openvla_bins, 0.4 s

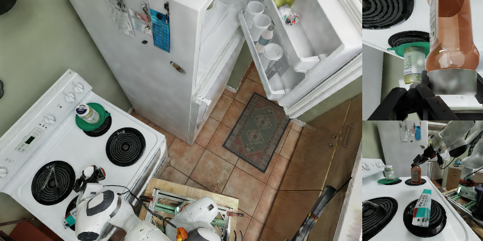R -450 246 936, -37 -47 80, -89 42 -17, 53. Camera 1159, 0 -35 -94

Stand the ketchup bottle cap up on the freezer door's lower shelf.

173 64 120 126 135 147 40
